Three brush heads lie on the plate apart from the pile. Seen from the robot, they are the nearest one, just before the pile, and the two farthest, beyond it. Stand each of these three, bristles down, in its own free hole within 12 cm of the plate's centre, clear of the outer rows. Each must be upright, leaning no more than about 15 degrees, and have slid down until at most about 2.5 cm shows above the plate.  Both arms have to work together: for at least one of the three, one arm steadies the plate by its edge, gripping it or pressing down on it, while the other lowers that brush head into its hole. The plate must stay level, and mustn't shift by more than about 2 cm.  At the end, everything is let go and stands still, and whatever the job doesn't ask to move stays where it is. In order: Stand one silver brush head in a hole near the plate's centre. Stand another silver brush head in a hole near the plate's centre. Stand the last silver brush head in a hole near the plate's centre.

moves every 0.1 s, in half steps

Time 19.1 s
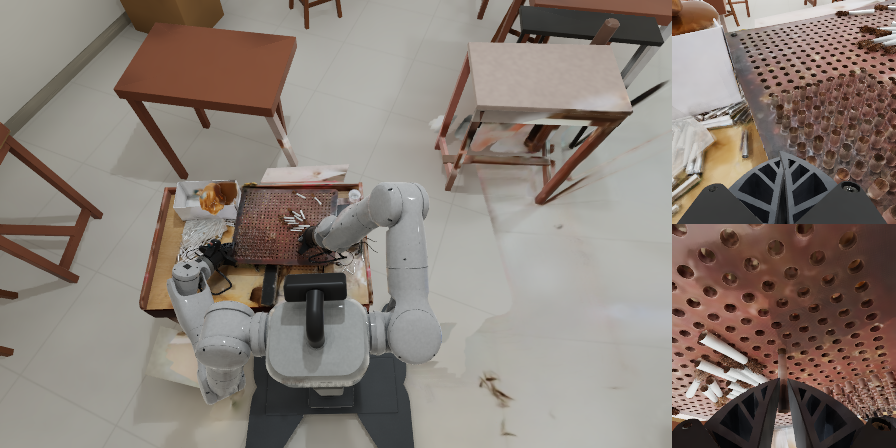C562 R462800394448580531446498416006e534681359 L401808391530559575592501462000e418775272

R500522500 L500506498
R502522500 L500506498
R505526497 L501506496
R506526493 L501506496
R502514499 L501506496
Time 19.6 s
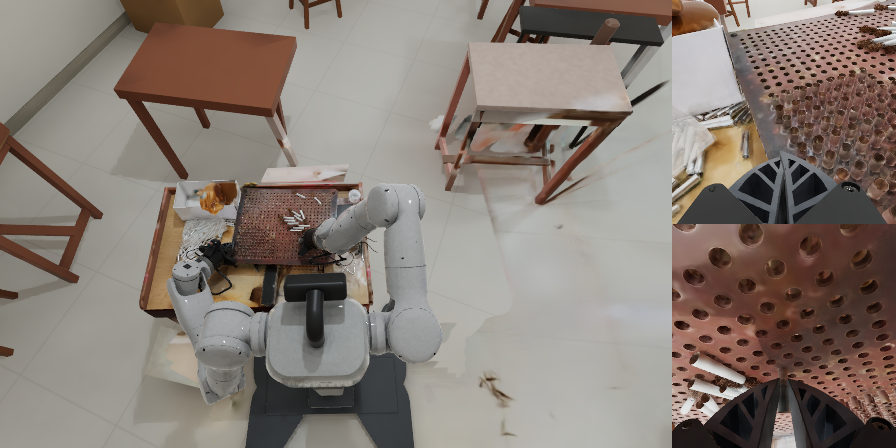C562 R461804394448579531446498416006e533684360 L401808391530559575593501462000e418775272

R502514499 L501506496
R502512499 L501506496
R502510499498498500515 L501506496
R502512499498498500515 L501506496
R502508500500500500512 L501506496
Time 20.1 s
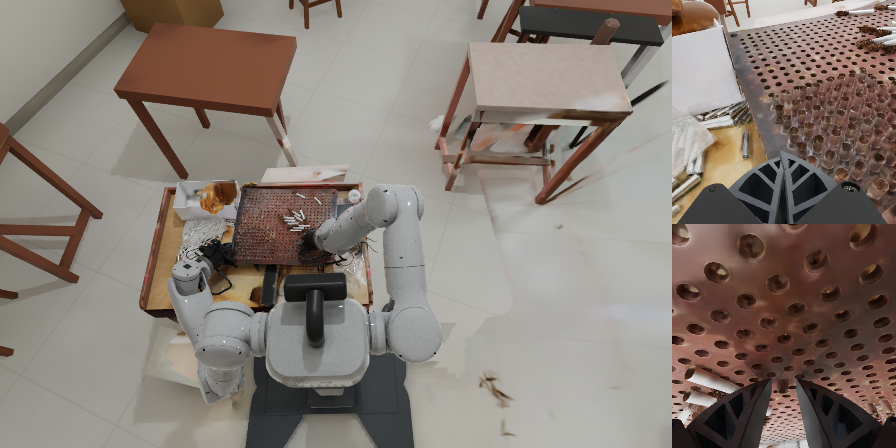C562 R462806394448580530446497416019e532686360 L401808391530559575593501462000e418775272

R502506499 L501506496
L501506496
R500502498 L501506496
R500502498 L501506496
L501506496
L501506496
L501506496
L501506496
L500506498
L501506496
L501506496
L501506496
R504486499 L501498496
R507472498 L500492494
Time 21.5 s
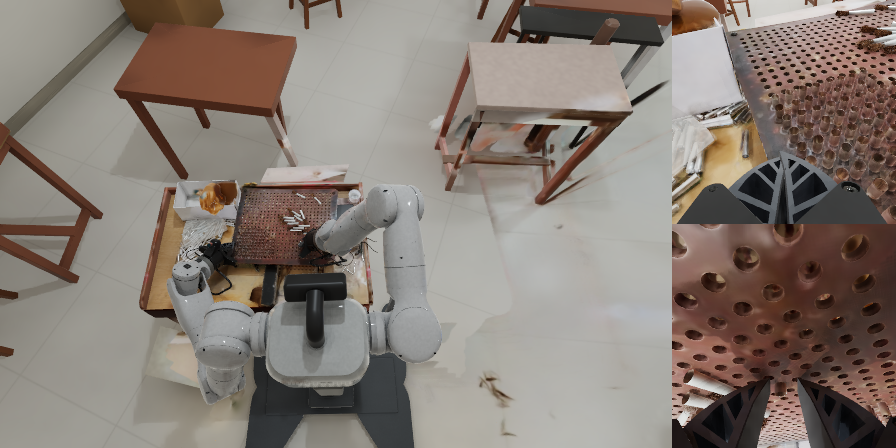C562 R462805393448580531447498416020e533685360 L401808391530560575593501462000e418775271

R513456522500506498500 L500486494
R516450543500514498500 L497482497
R514456543502512500500 L496484499
R517472549502512500500 L497480497
R524482562500514500500 L497472495
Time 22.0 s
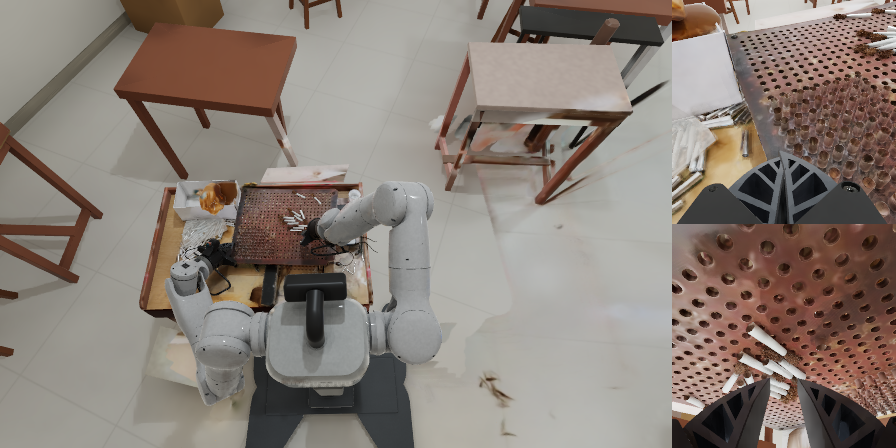C562 R466797402452581535439498421020e536679358 L401805390530560574593500462000e417774271

R524484562502512500500 L497472497
R526490562502512500500 L497474497502500500540
R527496566502514500500 L497472495500500500540
R526498560502514500500 L497474497500500500540
R525504558500512500500 L495478495502502500540
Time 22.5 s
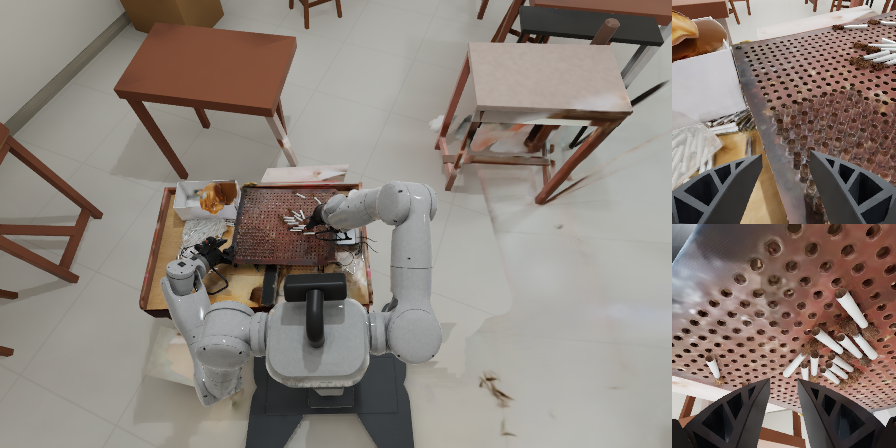C562 R473796417457580541431500428020e539681359 L400800388530560574593500462050e416774270

R524508560500512500500 L496482493502502500540
R525506558502512500500 L494484492502500500532
R516504535500508500500 L497488495502500500516
R512508526500506500500 L497488495500500500505
R509512523502506500500 L499488496
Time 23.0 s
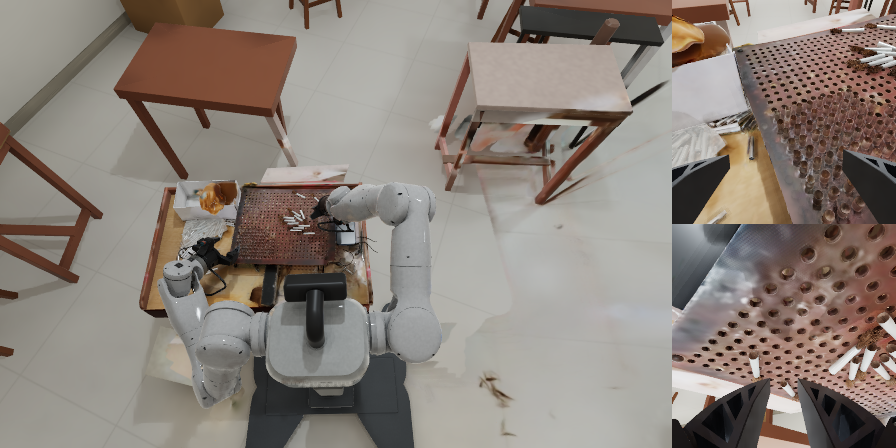C562 R477798427460580545426500433020e539686361 L399798387530560574593500462089e415773269

R509516521500506500500 L499488498
R508512518500506502500 L499490496
R506508516 L499490498
R505506514500504500500 L499492498
R505506512 L499492498
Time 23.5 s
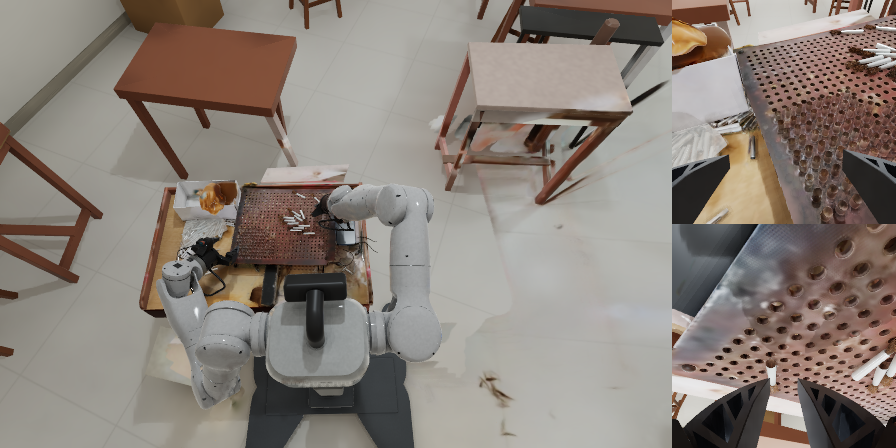C562 R478800431461580546423500436020e539689362 L399797386530560574593500463089e415773269

R504506509 L499492498
R506506510500502500500 L499492498
R504504509 L498492500
R502504507500502500500 L498492500
R501502504 L500492500
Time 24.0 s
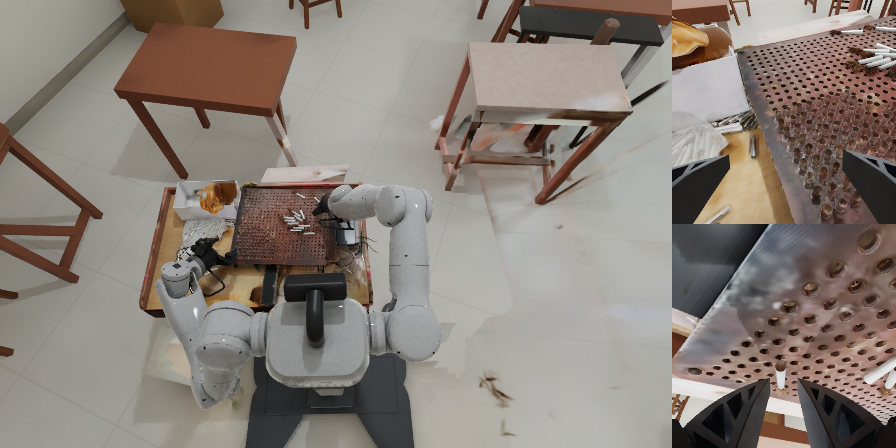C562 R479802433462580547423500437020e538691362 L399796386530560574593500462089e415773268

L500494500
hold
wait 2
R499510504
R496518507
R494520507
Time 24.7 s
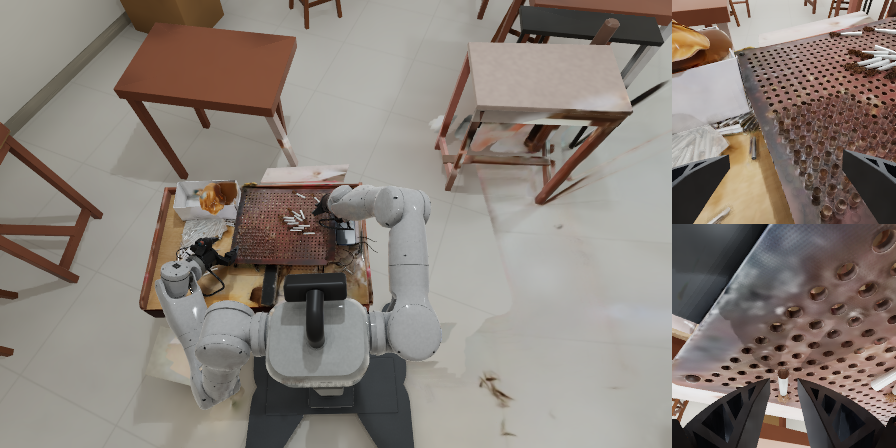C562 R479804434462580547422500437020e538693363 L399796386530560574593500462089e415773268

R495516505
R497510503
R498508501
R497508503
R497510503
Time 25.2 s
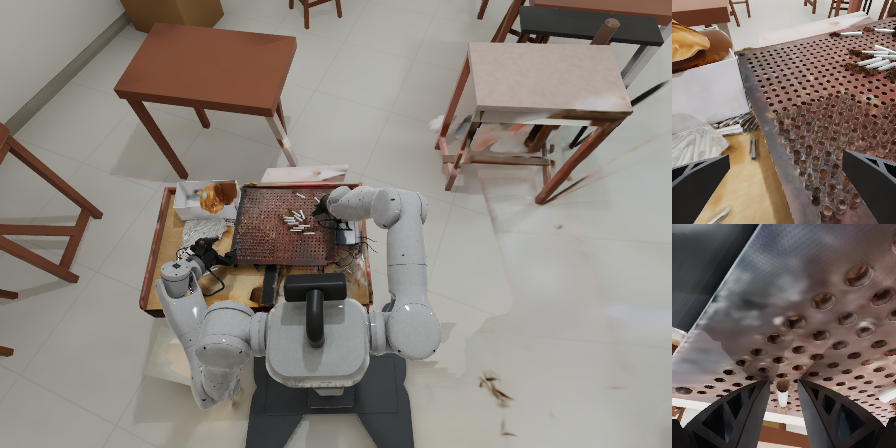C562 R478807435462580547422500437020e537696363 L399796386530560574593500462089e415773268

R499510504
R500504502500500500479
R500498500500500500479
R500498500500500500491
R500498500500500500494
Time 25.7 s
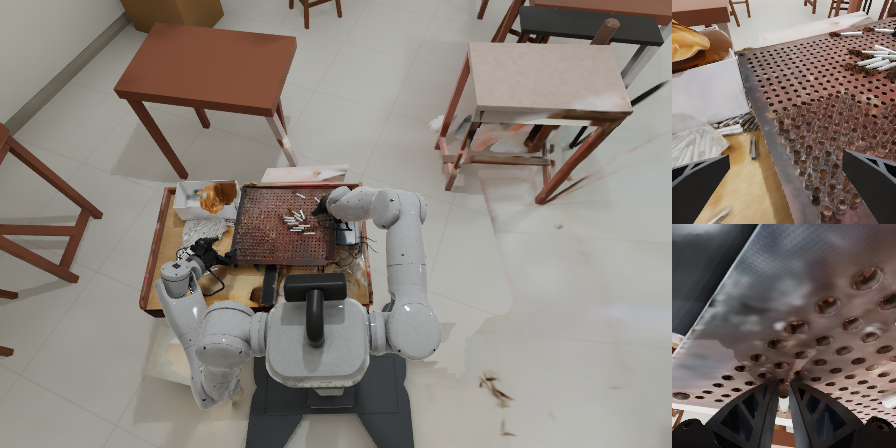C562 R478807435462580547422500437006e537696363 L399796386530560574593500462089e415773268

R500498500500500500494
R500498500500500500494
R496480493502506507494
R489462485502512515494
R476448463502518525494
R468442447502522532494
R464442437500522533494
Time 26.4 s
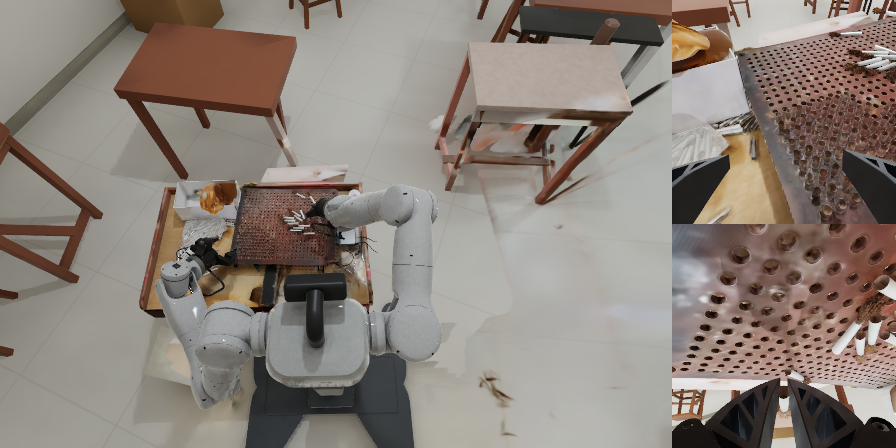C562 R473796428456570555415486449006e543691362 L399796386530560574593500462089e415773268

R465440440500520533494
R480462464478542546494
R494488484454564561494
R500498500446572567494
R498498500446572567494
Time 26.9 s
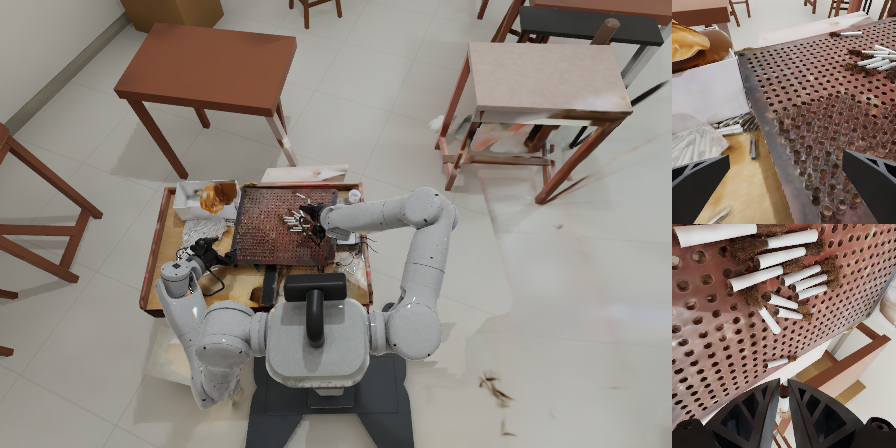C562 R470791421452566558421439504006e557698362 L399796386530560574593500462089e415773268

R500498502447572565494
R500496502447572565494
R499496504449572566494
R501496504449572566494
R501498502447574565494
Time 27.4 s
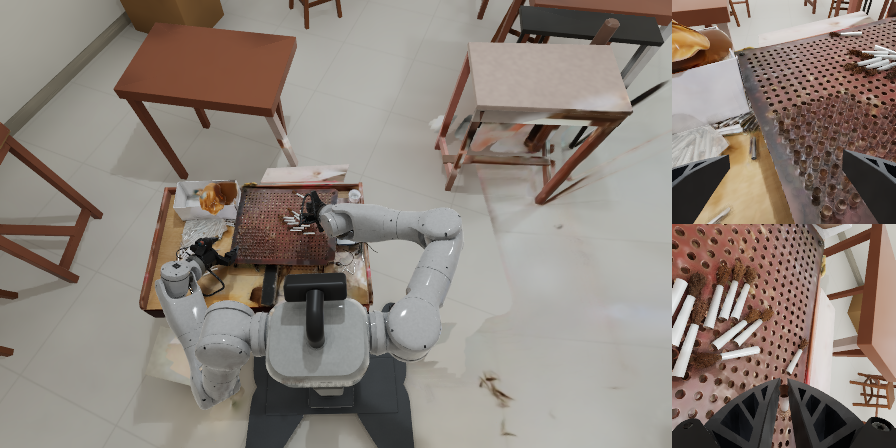C562 R469790421452566558490430571006e569720358 L399796386530560574593500462089e415773268

R501498504447574565494
R501498502449572566494
R503498503447572565494
R503500503446572567494
R501498504447574565494
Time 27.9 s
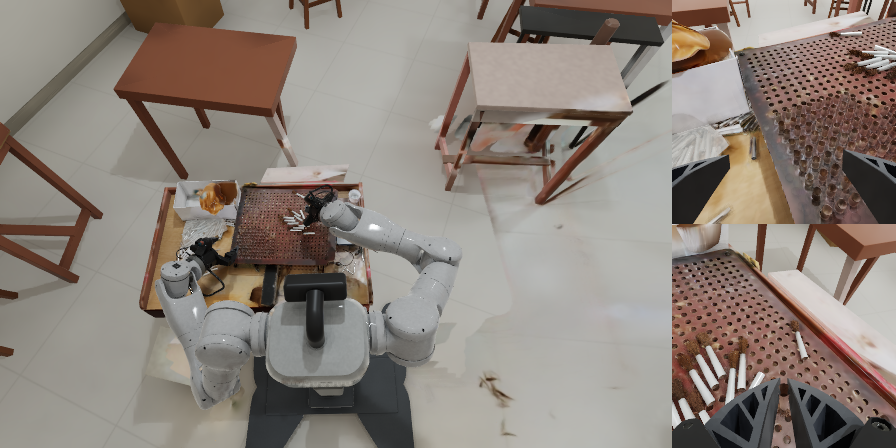C562 R470790422452566558569487571006e571743349 L399796386530560574593500462089e415773268

R500500502468542537494e489542477
R496498501493510513494e499506498
hold
R504502499
hold
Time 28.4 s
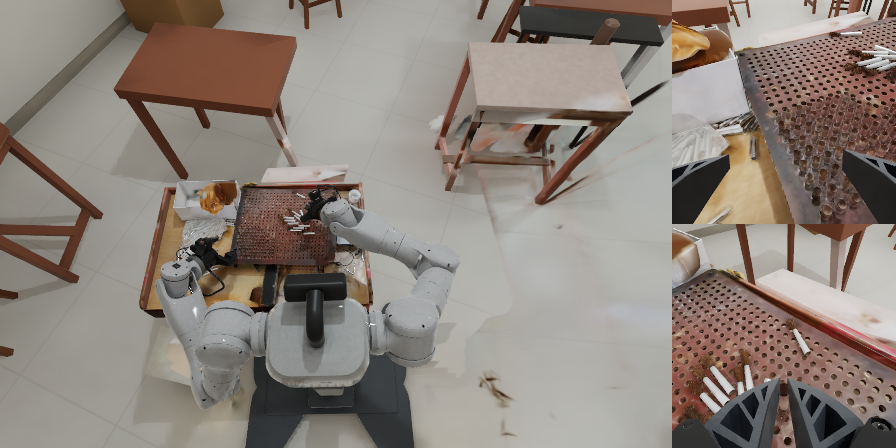C562 R469790422451565558577501563006e569748346 L399796386530560574593500462089e415773268

hold
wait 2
R500510500
R500518498502500499494
R500522498
R499520498
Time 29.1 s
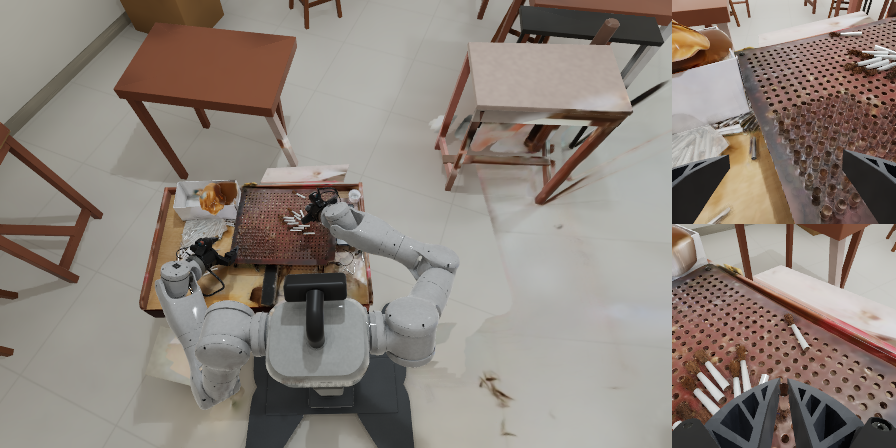C562 R470793422452565559577500563006e569748345 L399796386530560574593500462089e415773268

R498524500
R499530498
R500536498
R499534498
R499528498
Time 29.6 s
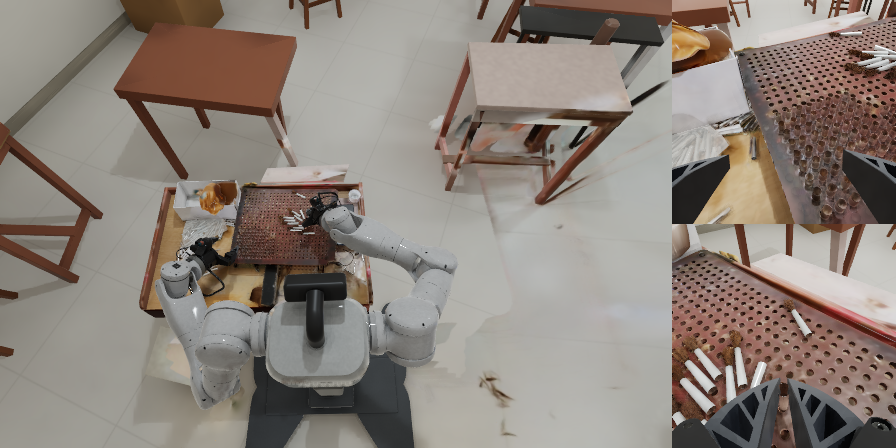C562 R470800422452564559577500563006e569750345 L399796386530560574593500462089e415773268

R499522498
R498520500
R498518500
R498514500
R498512500
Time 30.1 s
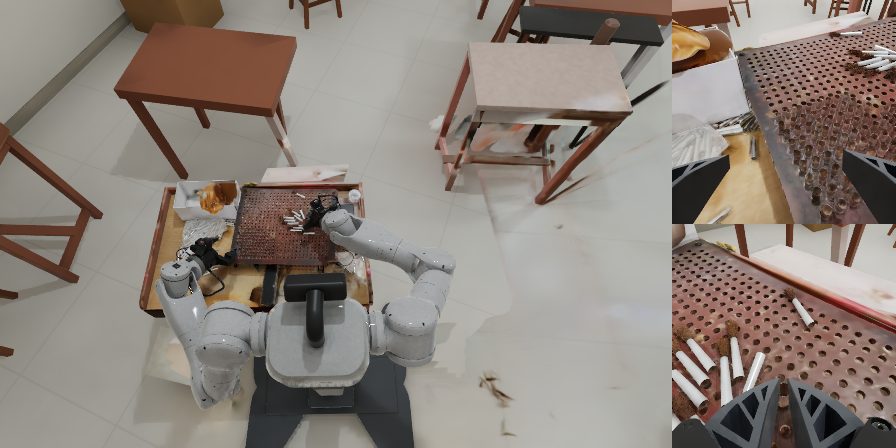C562 R470804422452565559577500563006e568751344 L399796386530560574593500462089e415773268

R499512498
R499508498
R498508500498500500515
R500510500498500500515
R498508500500498500512
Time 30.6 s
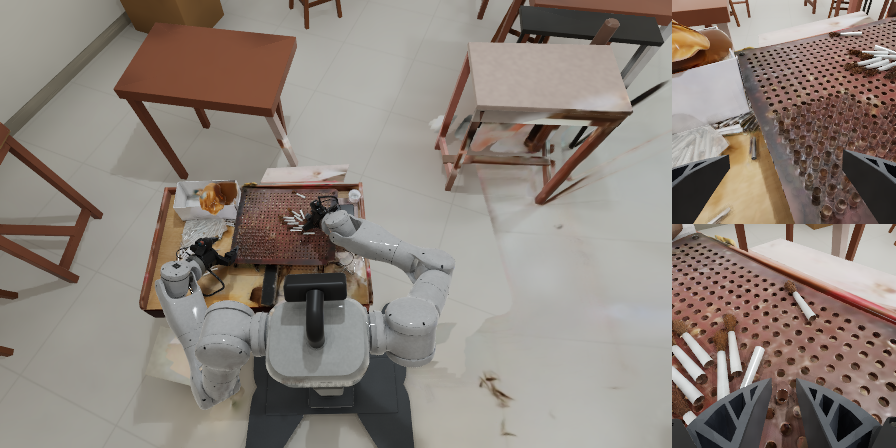C562 R470806422452565559577500563019e568751344 L399796386530560574593500462089e415773268

hold
hold
hold
hold
R502486499
R503472495
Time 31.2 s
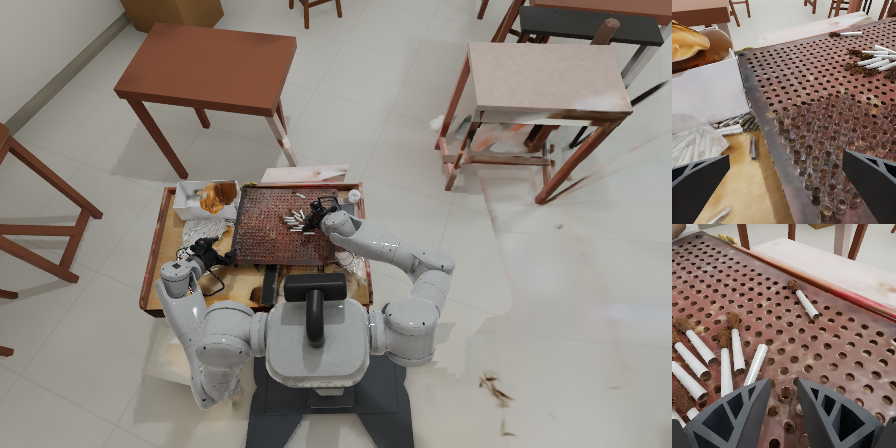C562 R470805421451565558577500564020e568750345 L399796386530560574593500462089e415773268

R497454520500488500500
R487446544500474498500
R489460569502474499500
R487486563502478499500
R489502551500482498500
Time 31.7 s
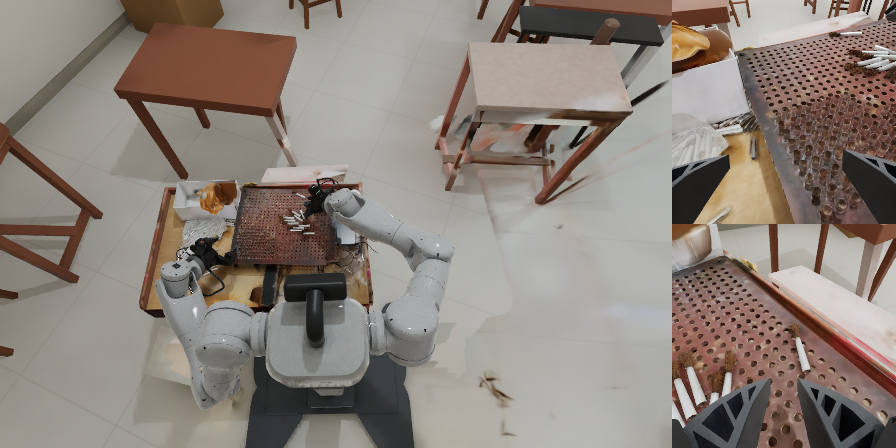C562 R466798431441565547562500578020e565742352 L399796386530560574593500462089e415773268

R492502531500490498500
R496506526500492500500
R493514519500488500500
R497514522502490499500
R496510517500494500500
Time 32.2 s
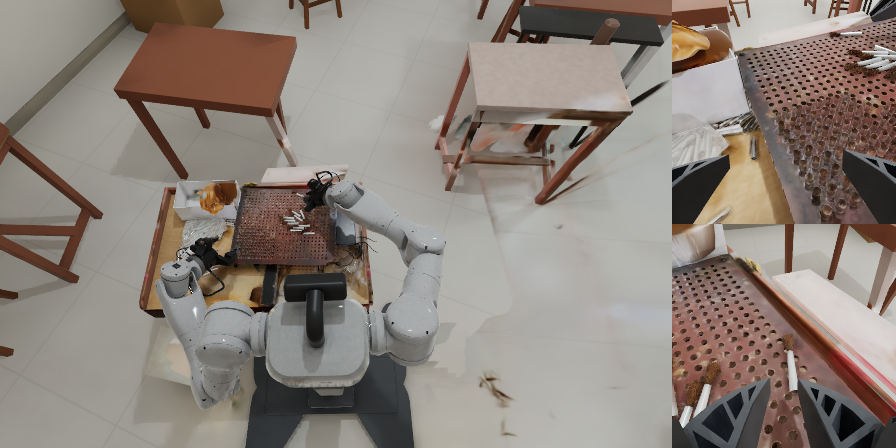C562 R465800437437565542555500584020e559739356 L399796386530560574593500462089e415773268

R497508514500494500500
R497506512
R498506510500496500500
R496504509
R497504512500496500500
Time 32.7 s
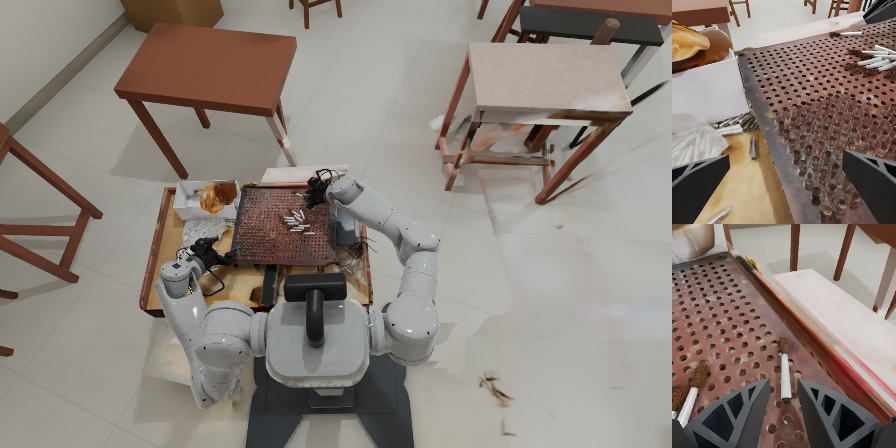C562 R464802440435565539552500586020e556738357 L399796386530560574593500462089e415773268

R496504509502494500500
R499502506
hold
hold
hold
R495510503
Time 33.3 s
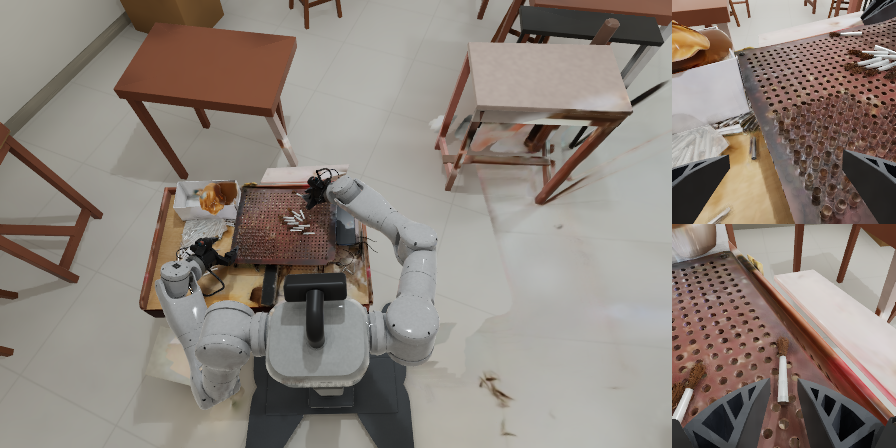C562 R464802441434564539550500587020e554738357 L399796386530560574593500462089e415773268

R492518506
R491522504
R493520502
R496514501
R498512500
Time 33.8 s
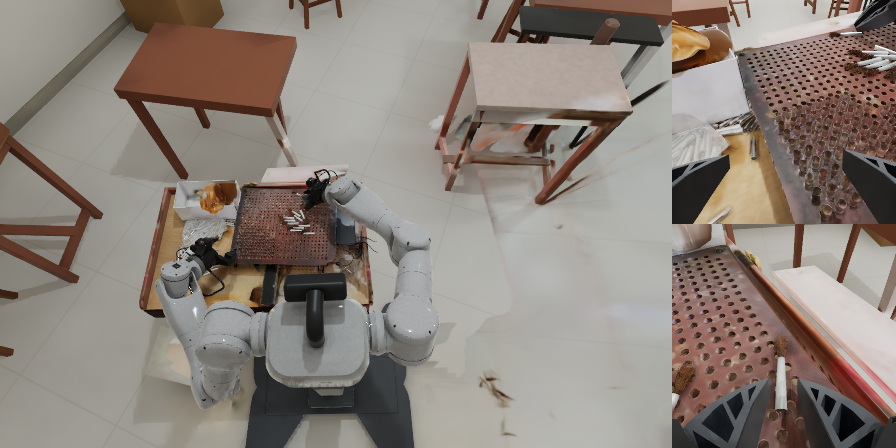C562 R462806442434564539550499587020e550739358 L399796386530560574593500462089e415773268

R498512500
R496514499
R496512499
R498506500498502500479
R500500500498502500479
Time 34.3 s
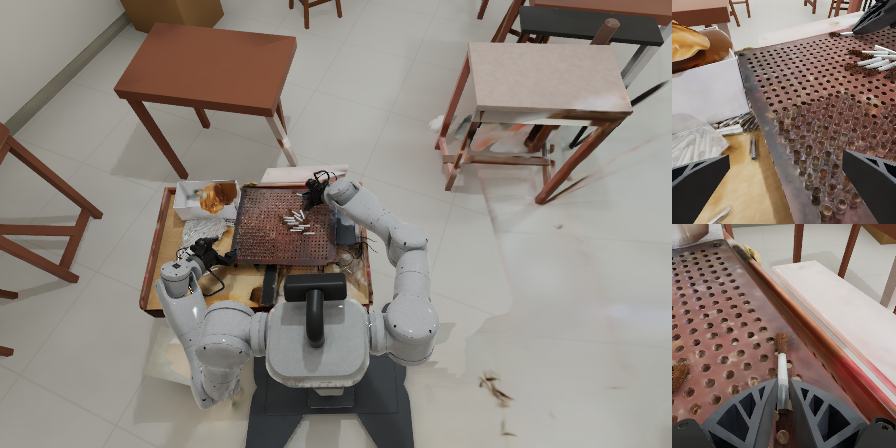C562 R462808442434565539550500586008e548739358 L399796386530560574593500462089e415773268

R498498500500500500491
R498498500500500500494
R500500500500500500494
R500500500500500500494
R499486498504500493494
R495474497508502483494
R484460490513502474494
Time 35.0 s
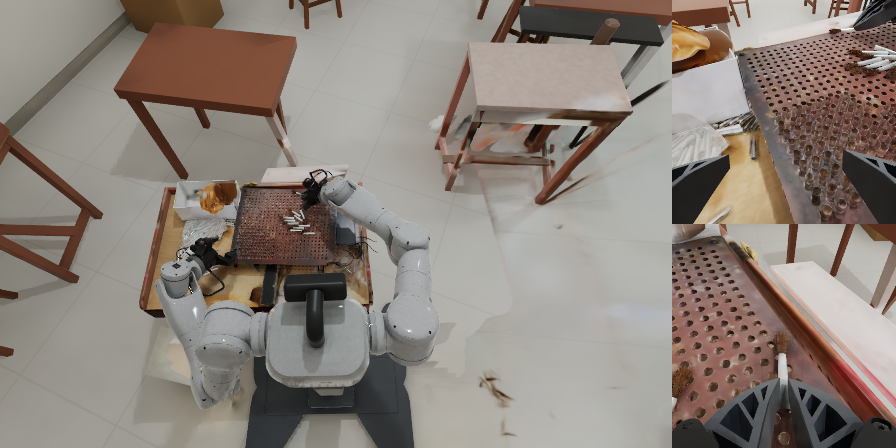C562 R461805442441569542552492585006e549737358 L399796386530560574593500462089e415773268

R475454484514500467494
R466450477515498465494
R461450476515498465494
R463452476514496462494
R466450479514496462494
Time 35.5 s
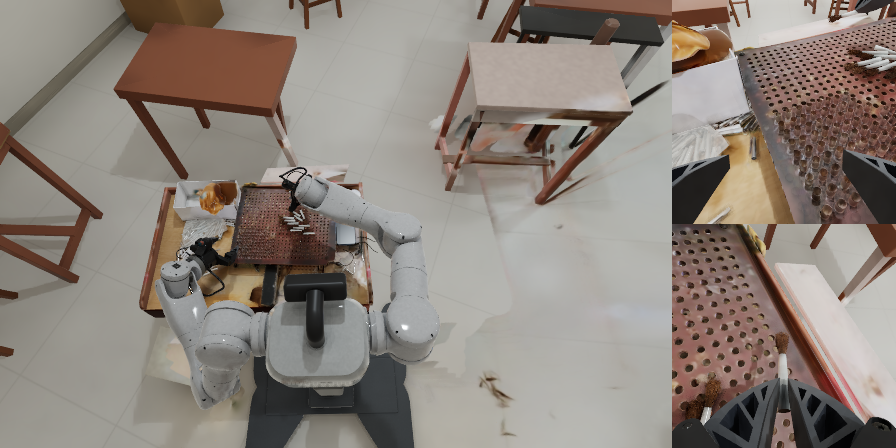C562 R455794437467579551544465583006e542728362 L399796386530560574593500462089e415773268

R478468488523462456494
R487488493529424448494e472388520
R511502505534414438494e472384512
R515500508536414437494
R510504502536414439494
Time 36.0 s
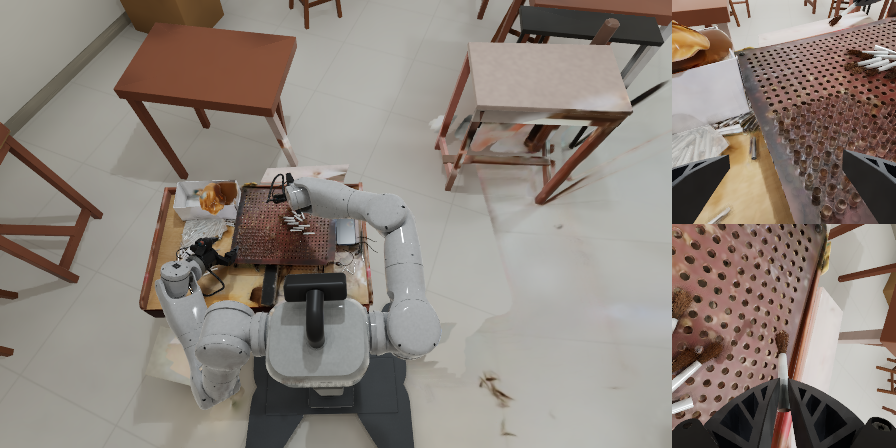C562 R452791436469579552465439571006e533707364 L399796386530560574593500462089e415773268

R508502502536414439494
R508504500534414438494
R506502500533414440494
R506500501533416440494
R506500501533416440494
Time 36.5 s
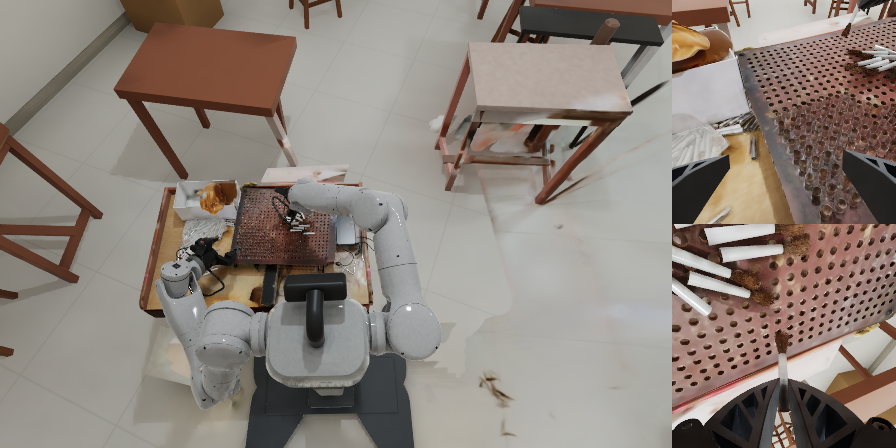C562 R453791436470579553406465499006e524695361 L399796386530560574593500462089e415773268

R504500501533414440494
R504502501533414442494
R504502501519452466494
R506502501505488489494
Re507504504
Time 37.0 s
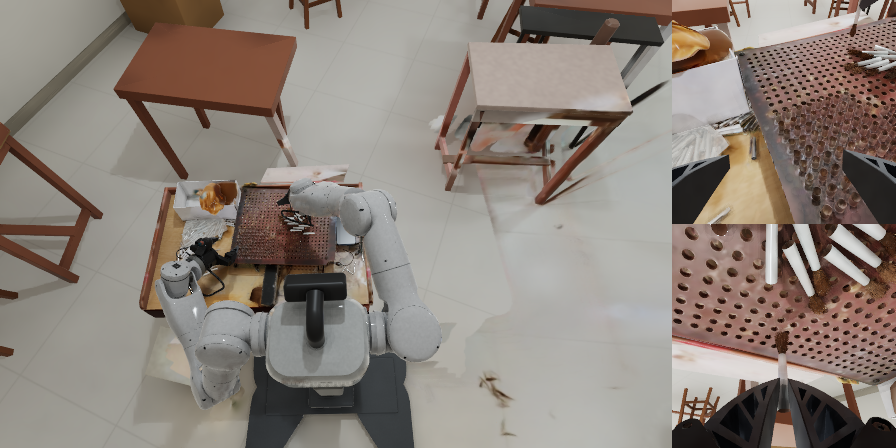C562 R453791436471580553412499453006e517690358 L399796386530560574593500462089e415773268

Re509504504
hold
hold
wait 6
R500506500
R500514500
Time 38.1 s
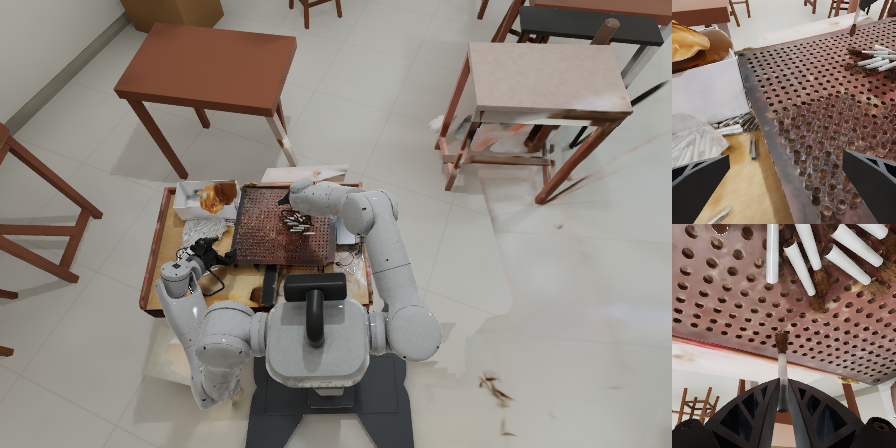C562 R453792436470580553412498453006e518691359 L399796386530560574593500462089e415773268

R500518500
R498520500
R498524500e510526509
R498528500e512530511
R500534498
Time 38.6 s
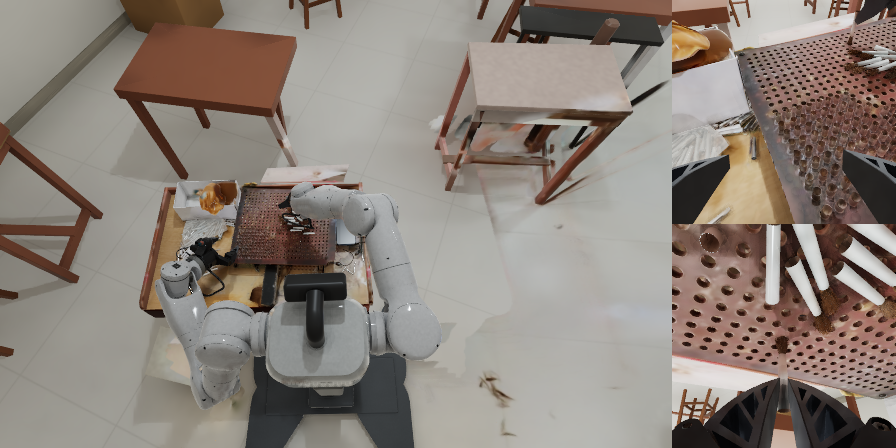C562 R453798436471580553412499453006e519696360 L399796386530560574593500462089e415773268

R498534500
R500526500
R498520500
R498518500
R498518500e511524507
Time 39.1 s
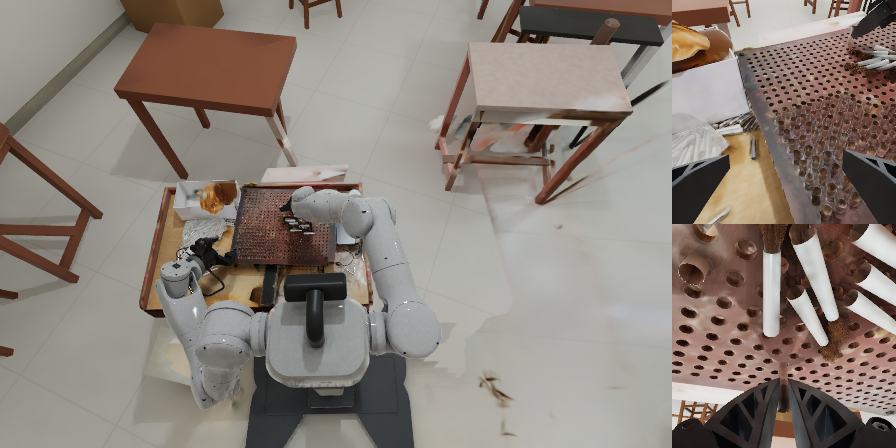C562 R453804436471580553412499453006e518701361 L399796386530560574593500462089e415773268

R498514500e513522505
R500512500
R500510500
R500508500
R500508500500498500515
